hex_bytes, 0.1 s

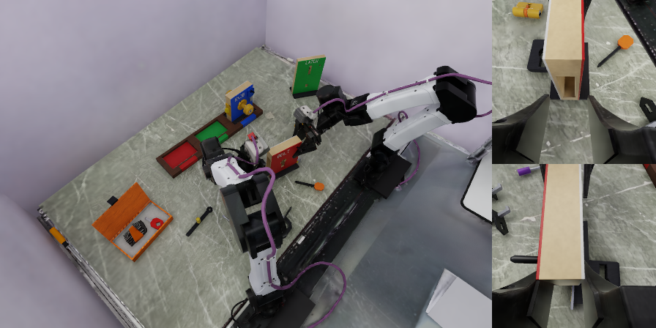R 155 826 584, -81 35 -47, -50 0 86, 30. L 59 830 527, 81 32 48, 51 1 -86, 46. Camera 939, 0 84 54, 100 0 0

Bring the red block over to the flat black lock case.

81E8407CA7BA7FB816FFF8008008008008008007D2
